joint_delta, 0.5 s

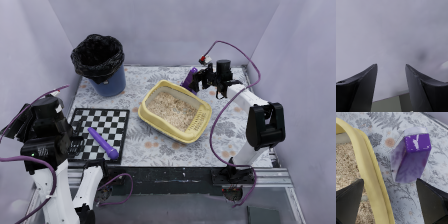R joints 10 96 68 -2 -28 -12, 451 -149 187, 67 60 -44, 65 -76 -4, 84. L joints 9 37 76 -70 -57 54, 44 473 395, 32 91 -28, 7 -31 -95, 45. Camera -193 19 887, 54 -2 -84, -1 -100 2

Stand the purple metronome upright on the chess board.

R449537487644408488501 L500500500500500500501
